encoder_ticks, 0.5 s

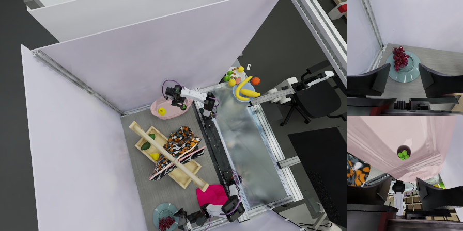R joints -39 97 89 -87 2 -6, 187 -468 177, -9 2 -100, -53 -85 3, 76. L joints 14 112 52 57 11 -6, 522 402 145, 100 5 -6, 6 -99 11, 85. Camera 389 -95 1432, -7 -22 -97, -95 30 0
1605,3151,3058,1062,2076,1974,76,2213,3320,2638,2692,2174,1984,85

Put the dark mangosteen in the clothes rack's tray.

1605,3234,2908,1208,2067,1962,77,2213,3320,2638,2692,2174,1984,86
